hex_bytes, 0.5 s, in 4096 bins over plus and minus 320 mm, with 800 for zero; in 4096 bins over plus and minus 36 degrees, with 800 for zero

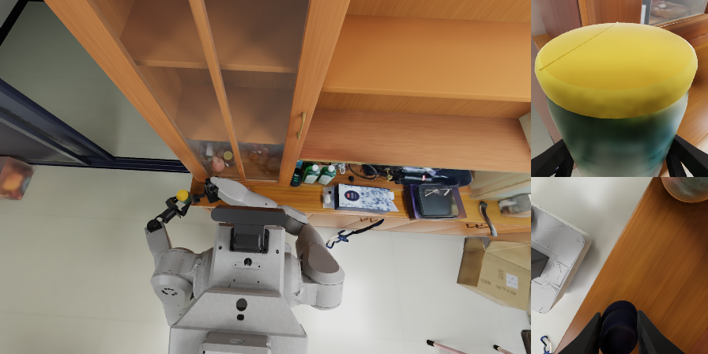R -293 1231 321, -23 97 -11, -43 0 90, 28. L -448 1252 321, 60 26 76, 79 0 -62, 67. Camera 1274, 0 94 34, 100 0 0

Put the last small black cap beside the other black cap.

5776F966B67587EADEE78800800800800800800B4E
